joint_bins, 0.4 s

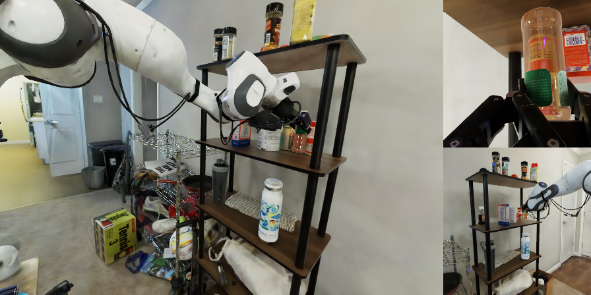R joints 0 30 -15 -82 -4 168 15, 866 -193 105, 78 -28 -56, 34 94 0, 43. Camera 217 -462 167, 67 71 -22, 73 -68 4

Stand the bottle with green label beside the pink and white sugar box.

130 107 137 99 128 136 117 7
